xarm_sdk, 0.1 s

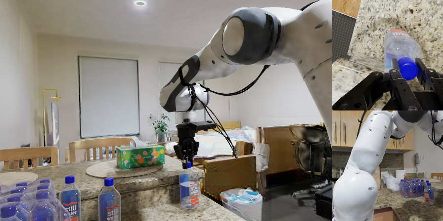R 605 -269 171, -1 -2 -100, 0 100 -2, 29. Camera 25 405 381, 72 -70 2, -69 -72 -3
arm.set_servo_cartesian([604.9, -269.3, 170.8, -178.7, -0.8, 179.7])
arm.set_gripper_position(282)

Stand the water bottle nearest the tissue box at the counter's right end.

arm.set_servo_cartesian([609.0, -269.6, 169.7, -180.1, -0.1, 180.6])
arm.set_gripper_position(4)
